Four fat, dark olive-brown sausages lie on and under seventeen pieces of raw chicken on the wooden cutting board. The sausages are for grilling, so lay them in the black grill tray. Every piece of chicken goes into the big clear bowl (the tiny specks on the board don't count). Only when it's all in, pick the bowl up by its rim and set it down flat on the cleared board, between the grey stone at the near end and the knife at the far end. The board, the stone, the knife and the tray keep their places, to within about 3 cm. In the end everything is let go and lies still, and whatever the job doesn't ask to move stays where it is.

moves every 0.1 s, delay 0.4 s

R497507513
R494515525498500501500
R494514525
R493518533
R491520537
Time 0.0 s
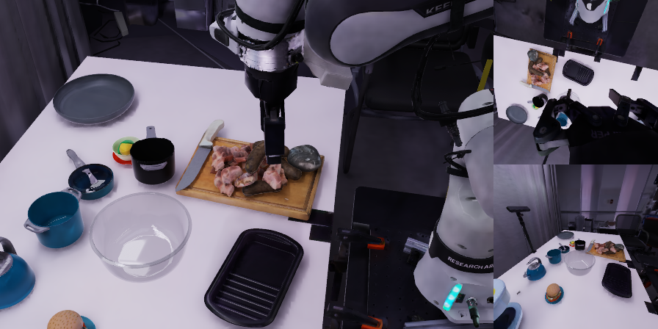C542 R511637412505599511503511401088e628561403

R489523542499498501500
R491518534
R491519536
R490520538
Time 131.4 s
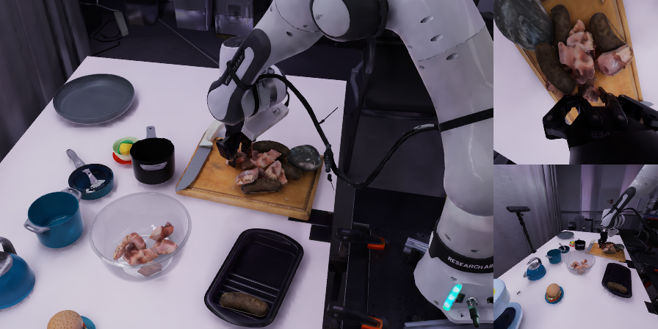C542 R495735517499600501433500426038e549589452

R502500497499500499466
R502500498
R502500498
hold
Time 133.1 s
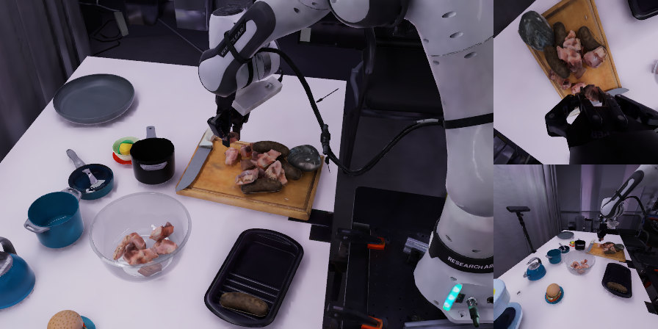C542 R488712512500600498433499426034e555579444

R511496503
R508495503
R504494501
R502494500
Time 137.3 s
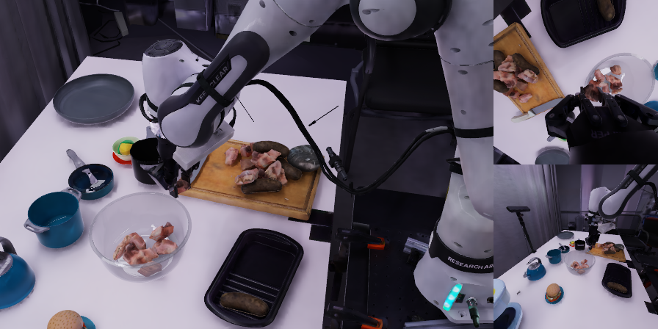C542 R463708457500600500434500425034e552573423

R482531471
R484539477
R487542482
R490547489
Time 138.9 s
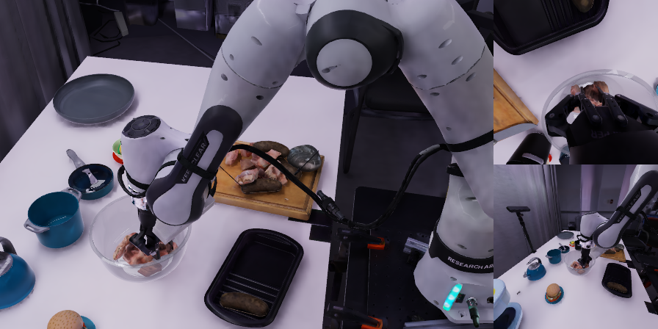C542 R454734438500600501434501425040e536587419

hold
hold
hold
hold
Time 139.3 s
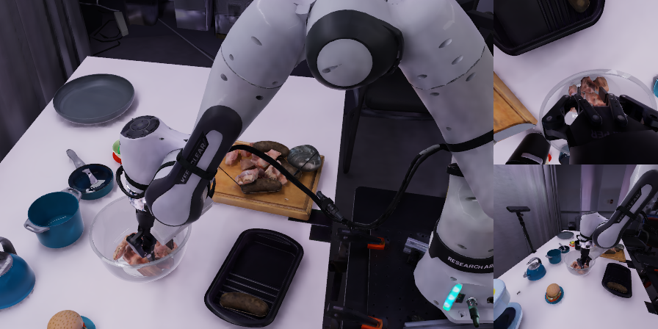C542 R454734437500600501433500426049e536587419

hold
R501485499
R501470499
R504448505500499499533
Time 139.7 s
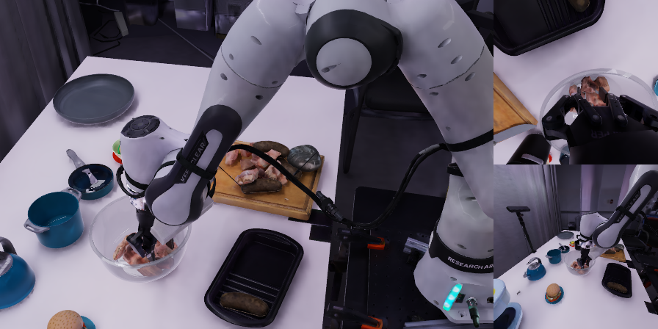C542 R454734438500600500433500426049e537587420

R509430511500498499533
R518427528500493499531
R528433544500487500521
R536453552501485499511
R539472552501485499500
R537485546501485499500
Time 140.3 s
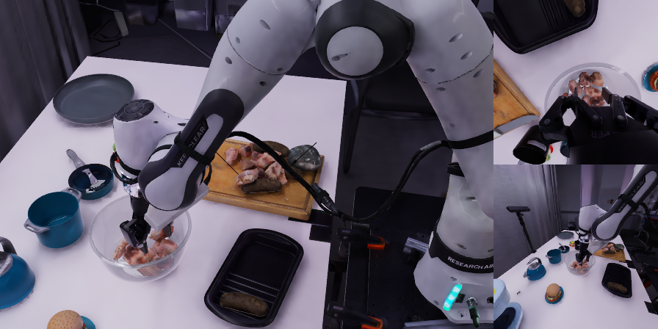C542 R452720440500600500433499426071e542582421

R529493529501488499500
R527494528501488499500
R526493531501488499500
R527491537501487499500
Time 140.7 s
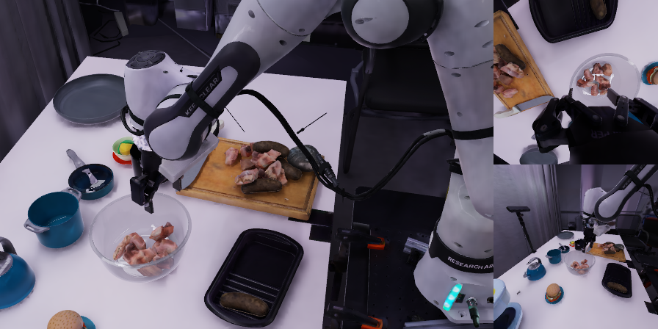C542 R458709456499600500442499418083e549575424

R524491531501489499500
R525491533500489499500
R526490534500488499500
R527490538500486500500
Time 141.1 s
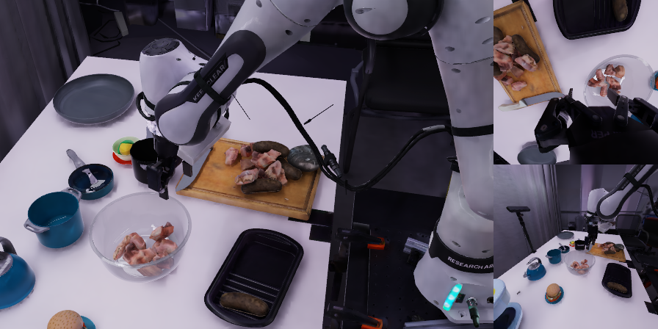C542 R463709466500600500450500413083e552574428

R523490530500489500500
R522490531500489500500
R522490531500488499500
R523490536500487499500
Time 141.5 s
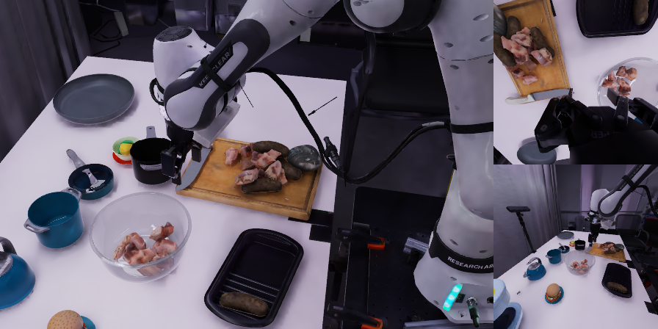C542 R469708477500600500458500409083e553574432

R519491529500489499500
R519491532500489500500
R519492534500488500500
R520492537500488500500
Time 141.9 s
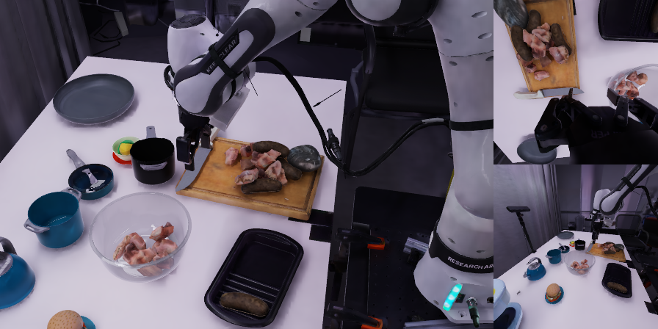C542 R474707488500600500467500406083e556574435

R517494531500490499500
R514495528500491499500
R511497524500491499500
R509498522500491499500
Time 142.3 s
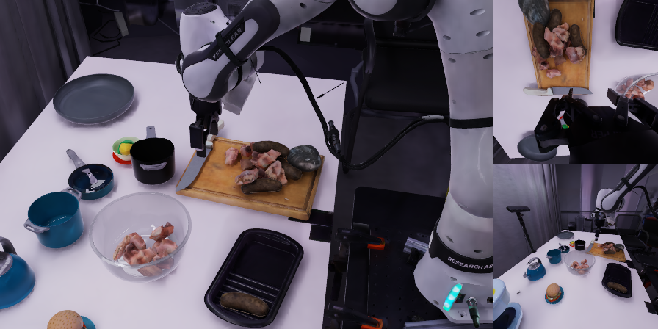C542 R479706498499600500475500403083e557574438

R509499520500492499500
R508499518500493499500
R507499515500494499500
R506499513500494499500
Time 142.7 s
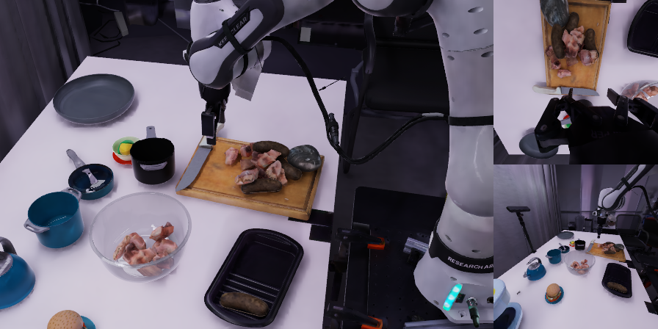C542 R483704506500600500481500402083e559574441

R505499512500494500500
R505499511500495500500
R506499511499495499500
R505499508499496499500
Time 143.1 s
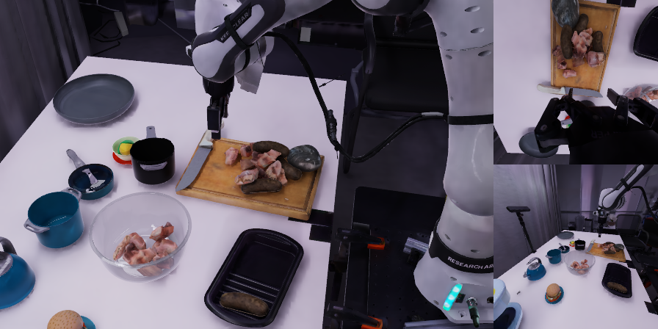C542 R485704510500600500485500401083e559575443

R503500506499496500500
R501500504500497500500
R501500502500497500500
hold
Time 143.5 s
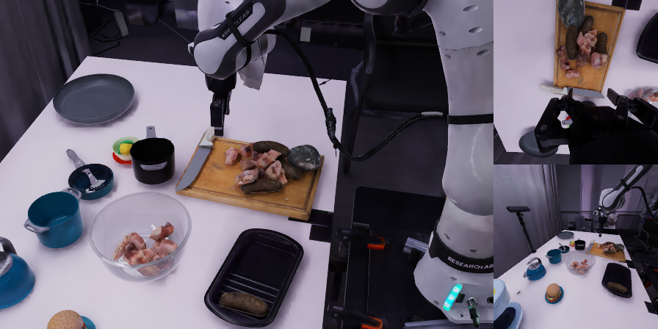C542 R486704513500600500487500401083e559575444

hold
hold
hold
hold
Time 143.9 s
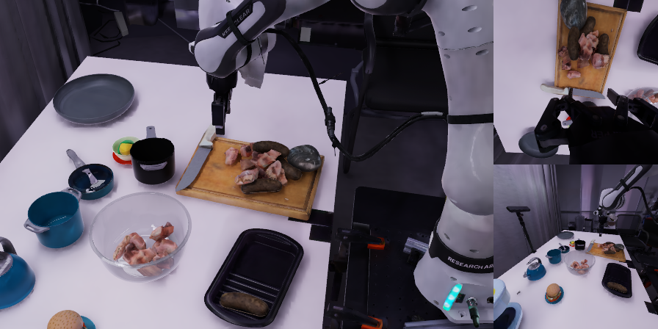C542 R486704513500600500488500401083e559575444

hold
hold
hold
hold
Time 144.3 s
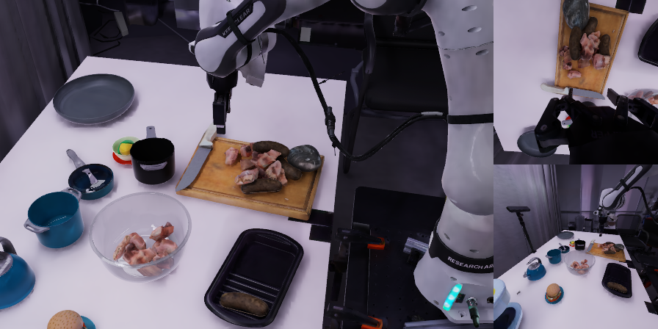C542 R487704514500600500490500400083e559575444

hold
hold
hold
R503511510
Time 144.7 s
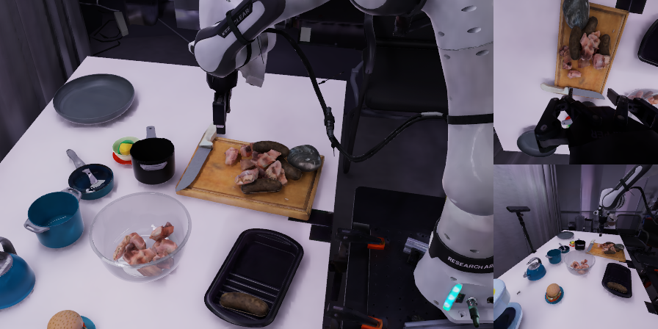C542 R486704514500600500490500400083e559575444

R505522519
R505521519
R504529522
R503535524
R501532523501499502500
R499539519
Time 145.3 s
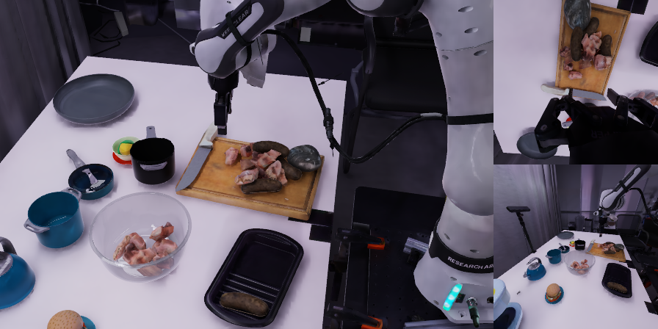C542 R488707516501600500490500400083e558577446

R497543514501498502500
R495539510501498502500
R494542507
R493544505501499503500
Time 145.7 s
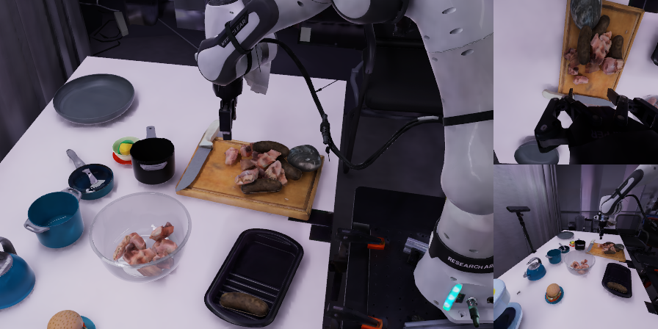C542 R490716521502600499490499400083e555583450

R493534505501500503500
R493530504501500503500
R493526504501500503500
R493519504501500504500
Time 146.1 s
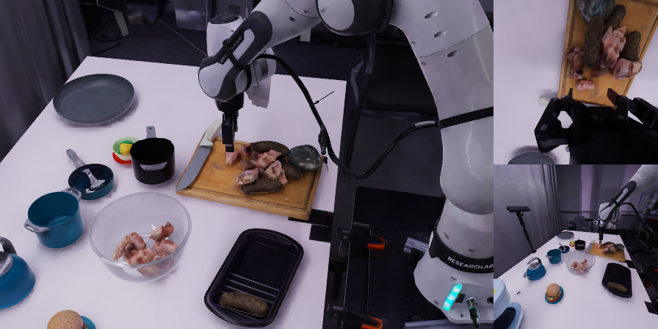C542 R491728523503600499492499400083e551590454

R493515503501500504500
R493508503501500504500
R494504502501500504500
R494501502501500504500
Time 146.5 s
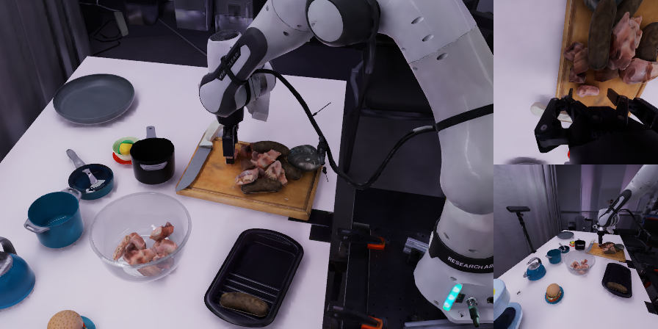C542 R491737523503600499492499400083e548595457

R494500502500500503500
R494500501500500503460
R495500501500501503460
R496500501500501503460
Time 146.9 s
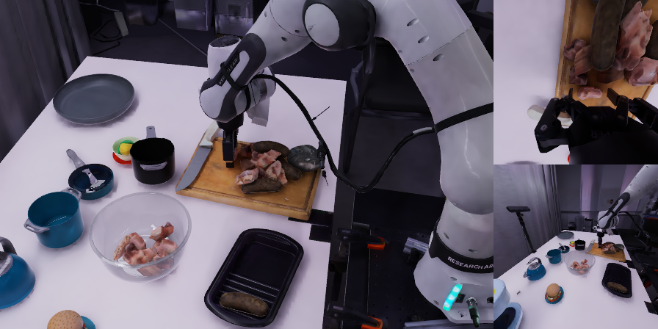C542 R491739523503600500492500400083e548597458

R498501501501500502460
R499501500501500501460
R500502499501500500460
R501502498500500500460
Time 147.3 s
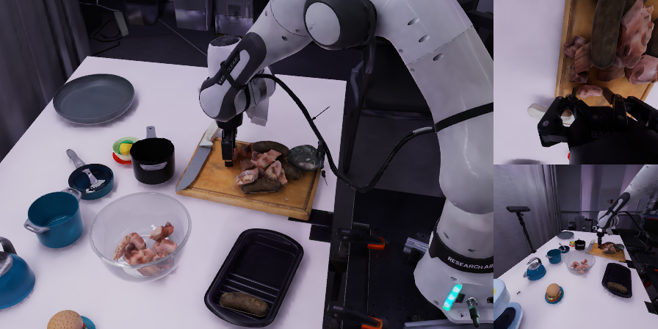C542 R489739524501600499492500400060e548597458

R501502498500500500460
R501502498500500500460
R501502498
R501502498
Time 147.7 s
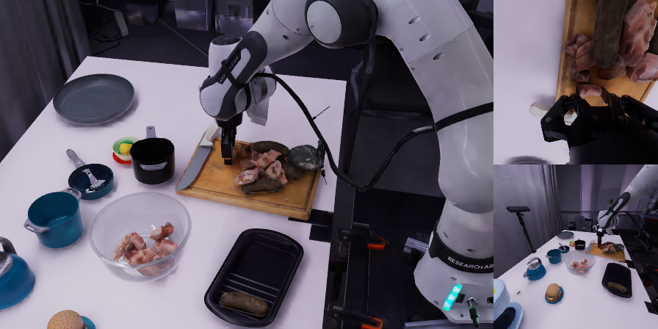C542 R489739524500600500492500400054e549597459

R501502498
R501502498
R501494498
R501487498
